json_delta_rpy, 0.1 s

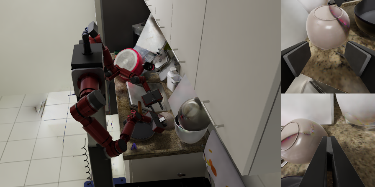R 480 -165 212, 73 29 -61, 21 -96 -20, 0. L 473 32 199, 32 -77 -55, -95 -25 -20, 60. Camera 109 -1553 1459, 12 82 -56, 99 -14 0

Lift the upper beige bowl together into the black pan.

{"right": {"position": {"x": 1.5, "y": 0.7, "z": -1.0}}, "left": {"position": {"x": 0.3, "y": -1.1, "z": -1.6}}}
